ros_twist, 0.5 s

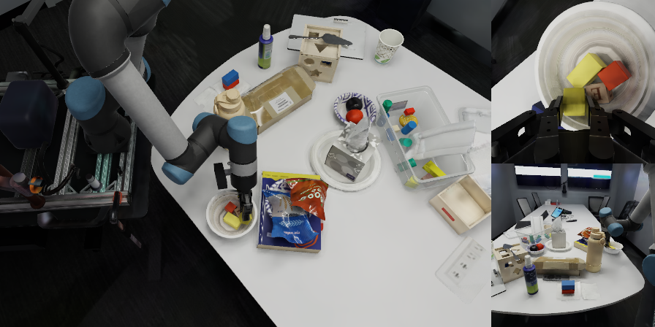R 441 -310 69, -1 -48 -88, -13 87 -48, 27. Camera 421 -687 1116, 3 46 -89, 100 -6 0

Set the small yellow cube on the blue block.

twist: {linear: {x: -0.006, y: 0.106, z: 0.237}, angular: {x: 0.39, y: 0.03, z: 0.16}}
gripper: {position: 0.000}
